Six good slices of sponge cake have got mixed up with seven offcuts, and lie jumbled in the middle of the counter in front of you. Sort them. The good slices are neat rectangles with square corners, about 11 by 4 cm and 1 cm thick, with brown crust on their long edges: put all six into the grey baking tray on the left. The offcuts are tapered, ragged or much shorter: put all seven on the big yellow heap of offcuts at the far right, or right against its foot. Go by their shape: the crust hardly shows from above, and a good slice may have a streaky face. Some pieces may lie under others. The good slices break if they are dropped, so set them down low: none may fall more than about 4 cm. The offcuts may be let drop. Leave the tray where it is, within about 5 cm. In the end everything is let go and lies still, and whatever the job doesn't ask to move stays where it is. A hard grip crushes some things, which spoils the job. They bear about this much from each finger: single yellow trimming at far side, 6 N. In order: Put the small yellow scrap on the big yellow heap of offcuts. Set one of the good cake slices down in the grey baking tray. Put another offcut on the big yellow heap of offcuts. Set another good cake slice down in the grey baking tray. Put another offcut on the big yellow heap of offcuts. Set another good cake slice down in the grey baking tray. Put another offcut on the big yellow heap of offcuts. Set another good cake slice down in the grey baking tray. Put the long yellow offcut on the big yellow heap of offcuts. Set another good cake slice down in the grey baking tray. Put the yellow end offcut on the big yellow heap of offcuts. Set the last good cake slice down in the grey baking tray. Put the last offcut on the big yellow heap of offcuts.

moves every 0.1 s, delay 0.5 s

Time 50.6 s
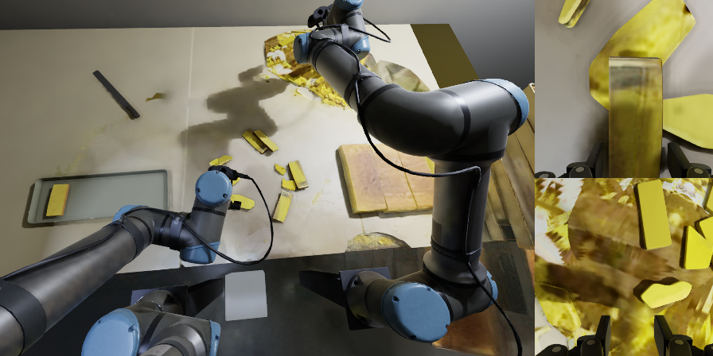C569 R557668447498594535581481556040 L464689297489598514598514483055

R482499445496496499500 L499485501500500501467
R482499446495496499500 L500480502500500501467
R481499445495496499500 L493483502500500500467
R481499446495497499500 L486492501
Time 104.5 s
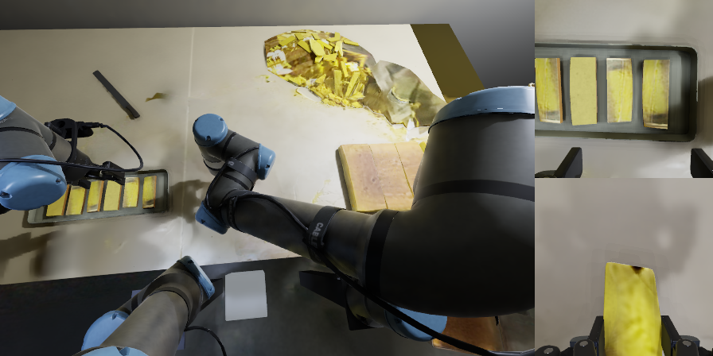C569 R468683318500600500555500417048 L392651302500600500599500513087

hold
hold
hold
hold
R504491505
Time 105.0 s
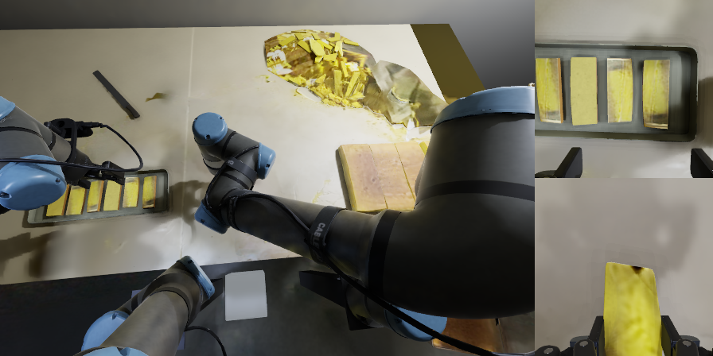C569 R468682318500600500555500417048 L391651302500600500599500513087

R508483510501499500500
R518471523502497500500
R524467532503495500500
R534461546504493499500
R538460551504492499500
R542461556504492499500
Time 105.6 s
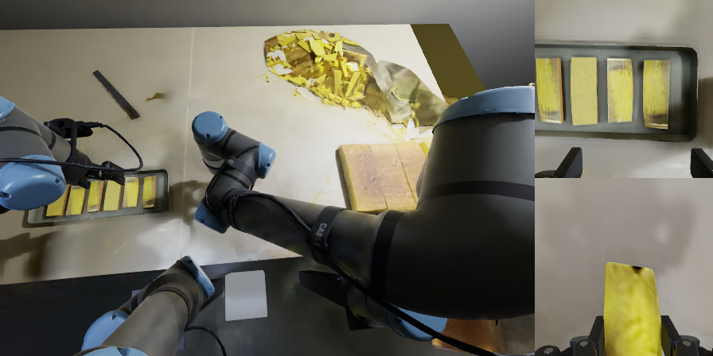C569 R469681319500600500555500417048 L391650302500600500599500513087

R542463555504492500500
R542478555505492500500
R542490555505492499500
R542501555504492499500
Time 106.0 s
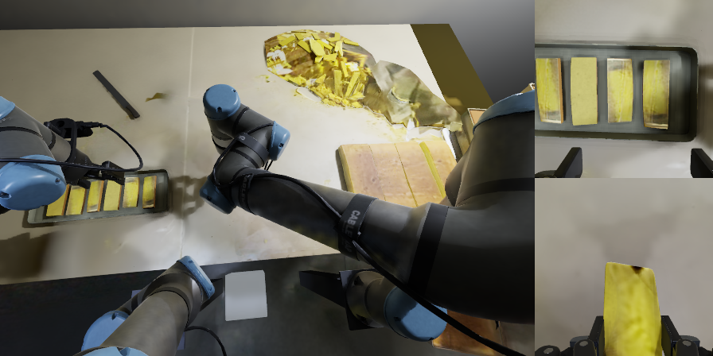C569 R478668331500600503561503421048 L391650302500600500599500513087

R542502555504492499500
R543502555504492499500
R542502555504492498500
R542502556504492498500
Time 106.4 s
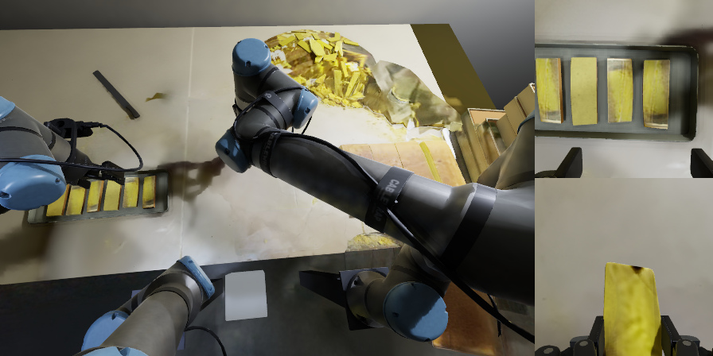C569 R493657351500600509569507428048 L391650302500600500599500513087

R542502555504492498500
R542502555504492499500
R542502555504492498500
R542502555504492498500
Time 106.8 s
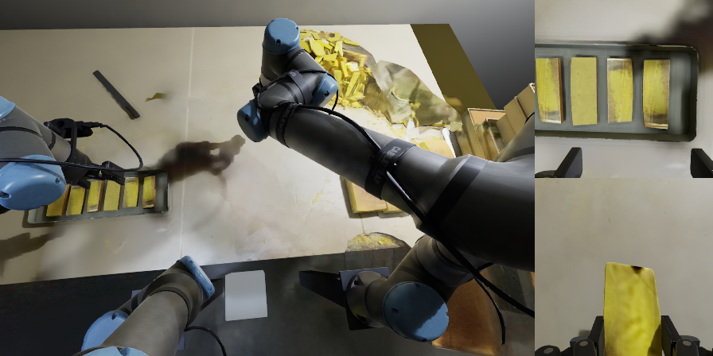C569 R508656371500599514576509435048 L391651302500600500599500513087

R542502555504493498500
R543503555504493498500
R542503555504492498500
R542503554504492498500
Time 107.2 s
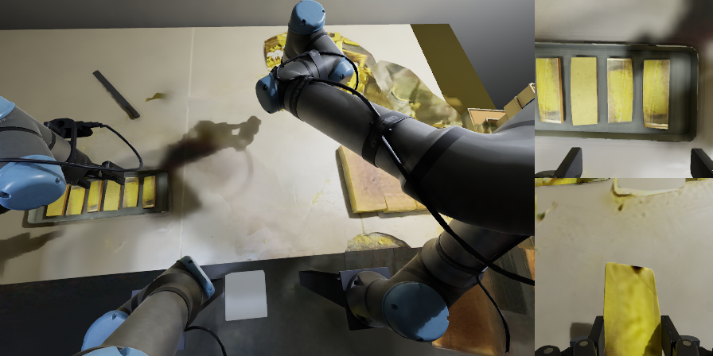C569 R523656391500598519582511444048 L391651302500600500599500513087

R542502554504492498500
R542503554504492497500
R542503555504492497500
R542504554504492497500
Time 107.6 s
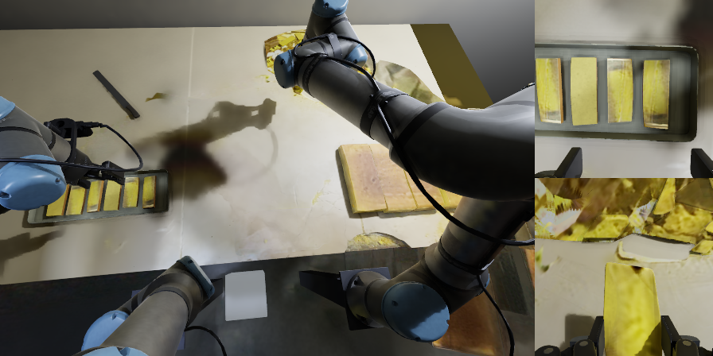C569 R540656413500597525588512454048 L391651302500600500599500513087

R543503554504493497500
R542503554504493497500
R543503554504493497500
R541504552504492497500
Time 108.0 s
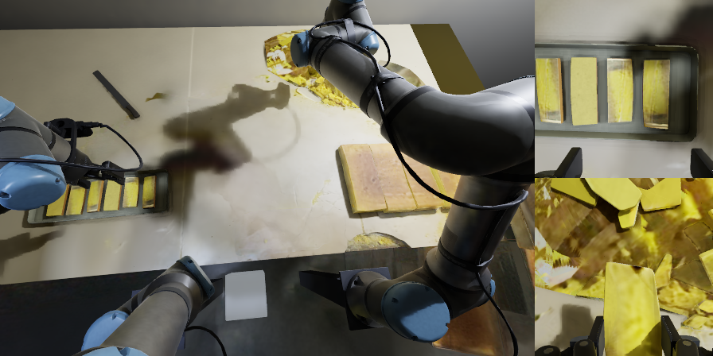C569 R553656431500595530592512463048 L391651302500600500599500513087

R540504550503493497500
R533504542502494498500
R528504534502496498500
R518505521501497499500
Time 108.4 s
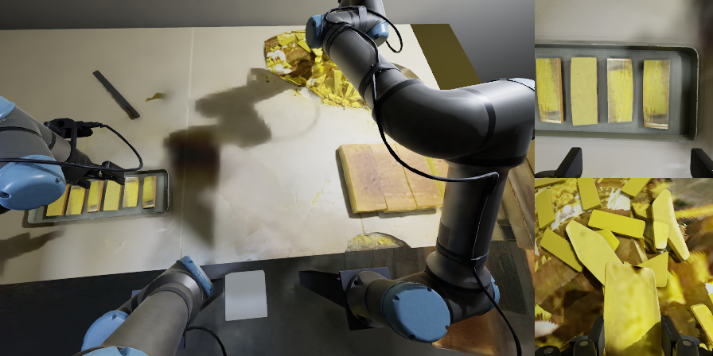C569 R569656451501593536595510472048 L391651302500600500599500513087

R512505514501498499500
R506505506
R503504502
R501504500
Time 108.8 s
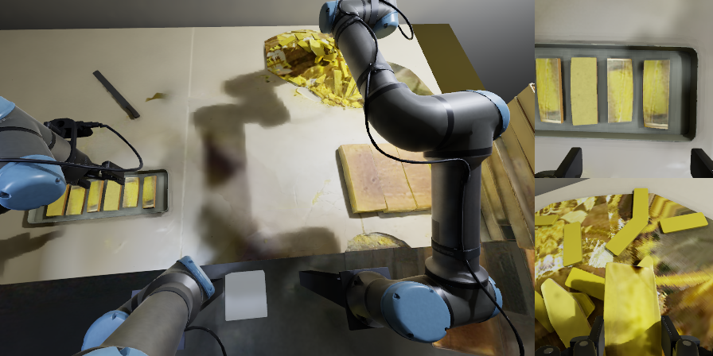C569 R583656469500592540598508481048 L391650302500600500599500513087

R501504500
R501503500
R501504500
R501503500
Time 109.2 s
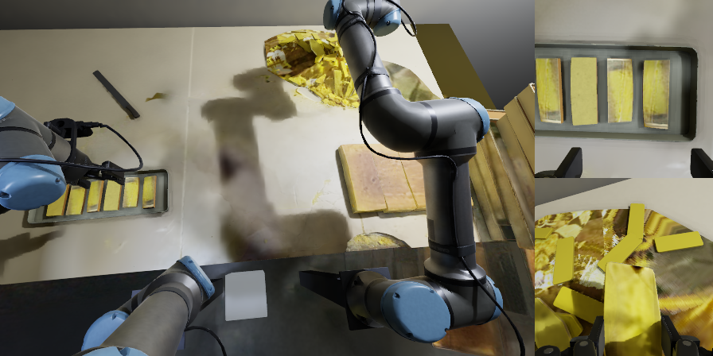C569 R586656473500591541598508483048 L391650302500600500599500513087

hold
hold
hold
hold
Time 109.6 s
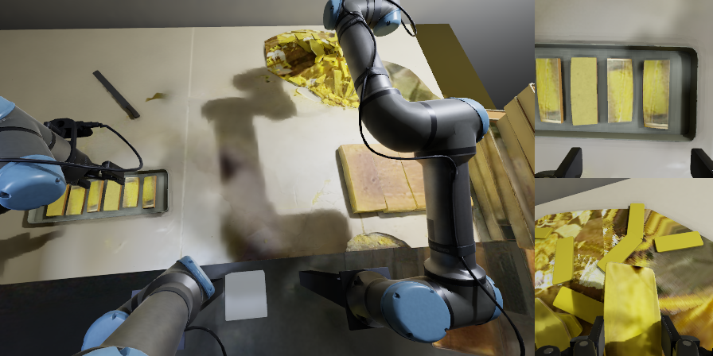C569 R586657473500591541598507483048 L391650302500600500599500513087

R500501500500500500516
R500501500500500500516
R500501500500500500516
hold
hold
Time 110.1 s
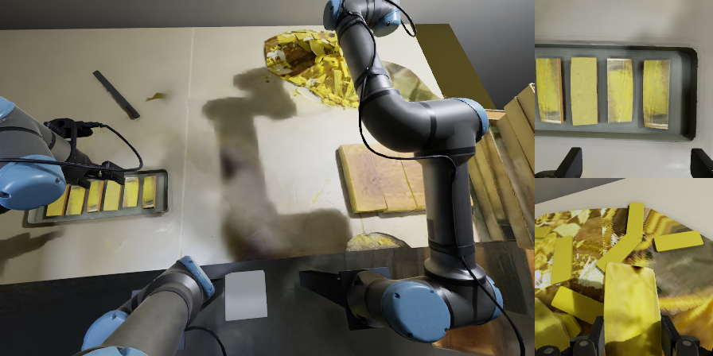C569 R586657473500591541598507483048 L391650302500600500599500513087

hold
hold
hold
hold
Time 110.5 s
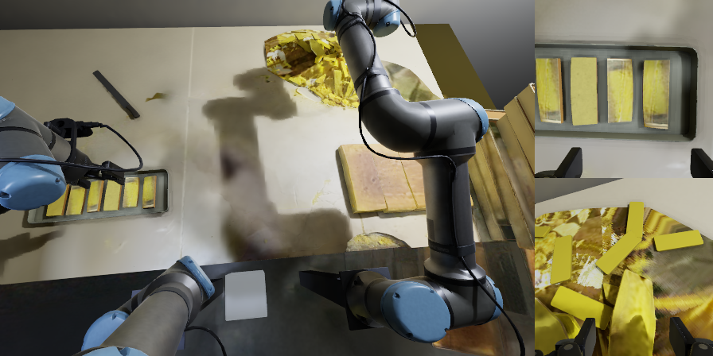C569 R586657473500591541598507483064 L391650302500600500599500513087

hold
hold
R500495500
R500491500
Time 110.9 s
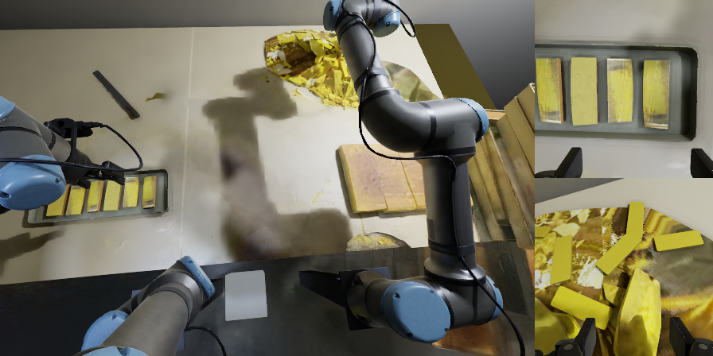C569 R586657473500591541598507483064 L391650302500600500599500513087

R501480487
R502474474
R503463465500500500523
R502456467501500500523
R501461472500500500522
R501467476500500500509
R500477485
R499484489
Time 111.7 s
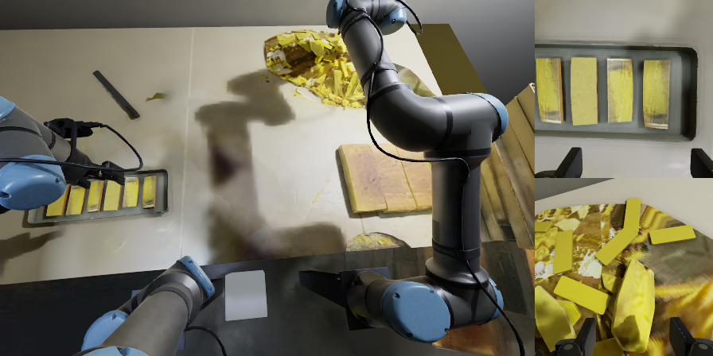C569 R587649466500592540598507483064 L391650302500600500599500513087

R499491496
R499495497
R499497500
R499497500
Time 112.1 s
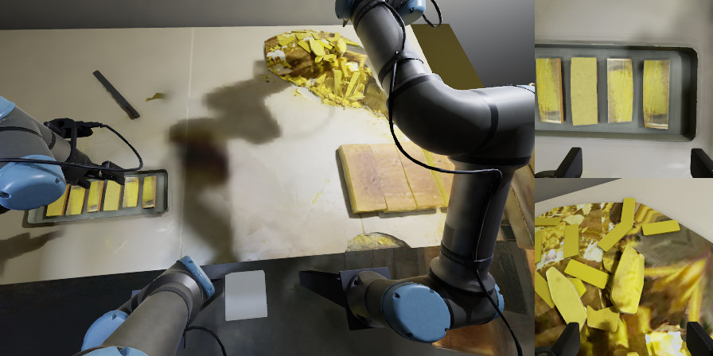C569 R587639457500592540598507483087 L391650302500600500599500513087

R499496500
R499498500
R500498500
R500497500
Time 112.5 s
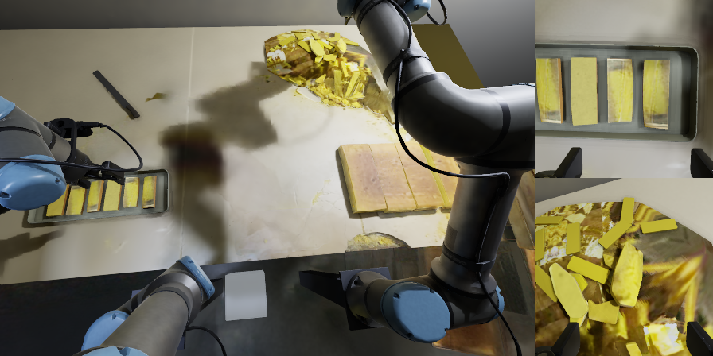C569 R587637455500592540598507483087 L391650302500600500599500513087

hold
hold
hold
hold
hold
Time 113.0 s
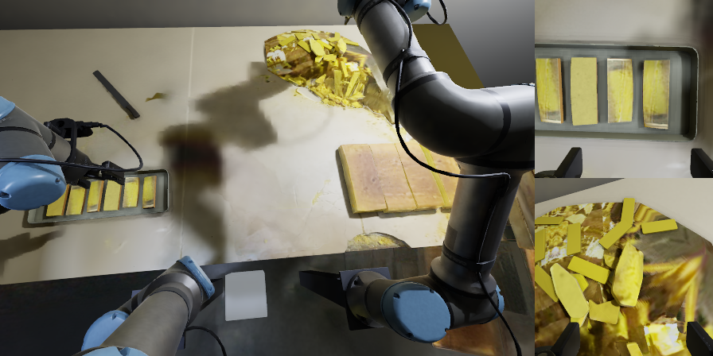C569 R587636455500592540598507483087 L391650302500600500599500513087

hold
hold
hold
hold
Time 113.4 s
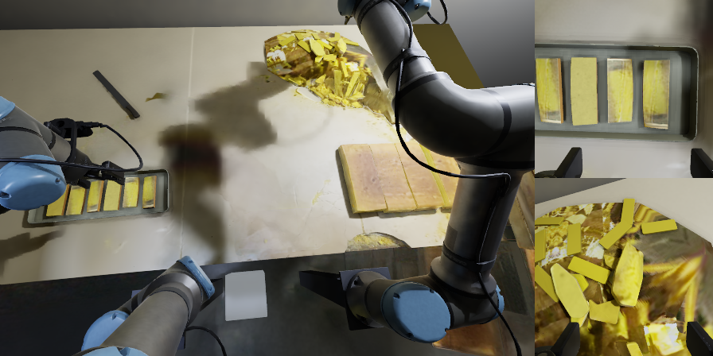C569 R587636455500592540598507483087 L391650302500600500599500513087

hold
hold
hold
hold
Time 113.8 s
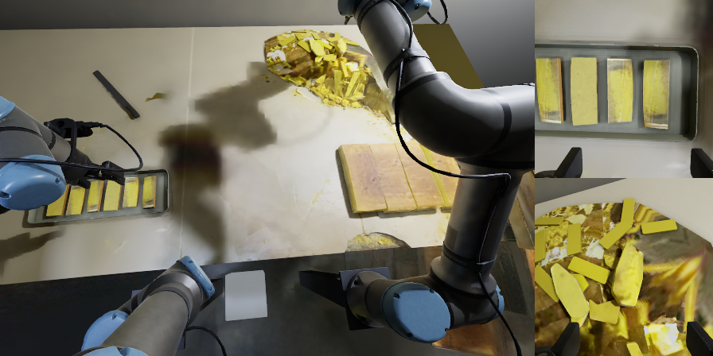C569 R587636455500592540598507483087 L391650302500600500599500513087

hold
hold
hold
hold
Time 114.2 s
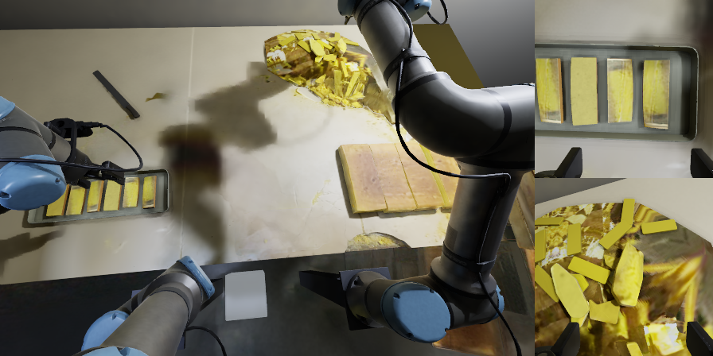C569 R587636455500592540598507483087 L391650302500600500599500513087

done
